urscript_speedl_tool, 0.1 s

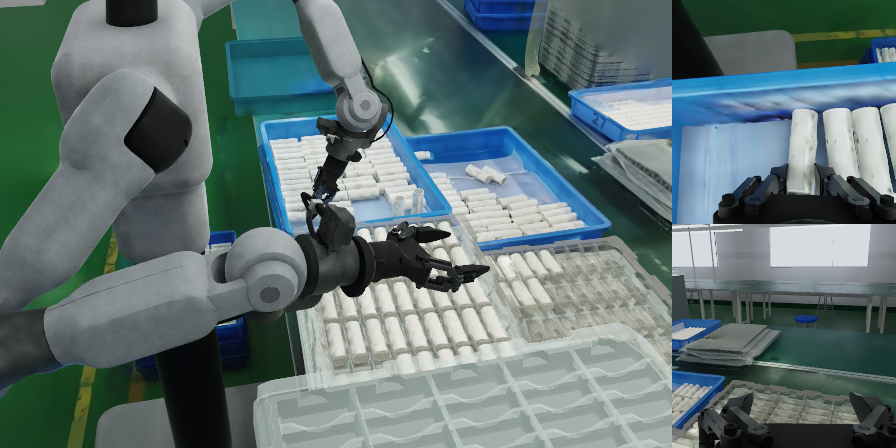R 182 546 726, 86 23 45, 46 0 -89, 89. L -58 842 1263, -40 91 -5, -12 0 99, 26. Camera 926, 0 57 82, 100 0 0

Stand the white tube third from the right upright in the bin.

speedl(in_tool([0.000, 0.000, 0.000, 0.00, 0.00, 0.00]), a=5) # right
rq_move(0) # right
speedl(in_tool([-0.005, 0.006, -0.004, 0.00, 0.00, 0.00]), a=5) # left
rq_move(205) # left
